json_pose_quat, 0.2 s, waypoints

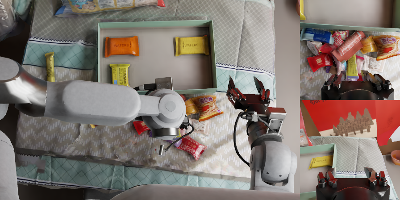R 431 -233 112, 82 12 -56, 6 -99 -12, 69. L 287 -51 57, 4 -15 -99, 14 -98 15, 34. Camera 117 9 1176, 21 1 -98, 7 -100 0
{"right": {"position": [0.431, -0.233, 0.112], "rotation": [0.070, -0.883, 0.001, -0.463], "gripper": 0.069}, "left": {"position": [0.287, -0.051, 0.057], "rotation": [0.075, 0.994, 0.074, 0.013], "gripper": 0.034}}

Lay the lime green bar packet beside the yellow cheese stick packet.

{"right": {"rotation": [0.069, -0.884, 0.001, -0.463]}, "left": {"position": [0.285, -0.052, 0.050], "rotation": [0.075, 0.994, 0.072, 0.012]}}
